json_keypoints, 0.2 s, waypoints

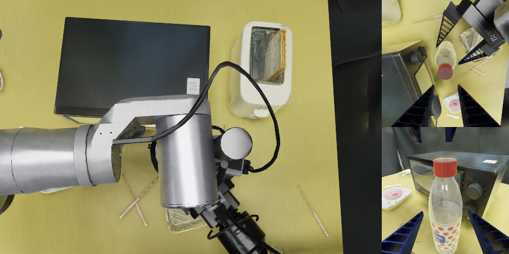R 315 -18 144, 77 61 -17, 62 -78 1, 79. L 331 7 252, 0 -1 -100, -98 18 0, 43. Camera 300 3 872, 15 -4 -99, 0 -100 4
{"right": {"points": [222.2, -91.4, 164.1, 284.0, 20.8, 143.5, 345.6, -56.4, 144.4]}, "left": {"points": [330.6, 7.8, 371.6, 299.6, 12.6, 251.6, 361.4, 1.3, 251.7]}}

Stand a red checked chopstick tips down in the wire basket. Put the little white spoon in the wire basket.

{"right": {"points": [211.8, -97.3, 170.5, 273.0, 15.6, 149.7, 335.6, -62.8, 150.3]}, "left": {"points": [331.9, 23.1, 369.7, 300.4, 25.7, 249.6, 363.3, 16.5, 249.8]}}
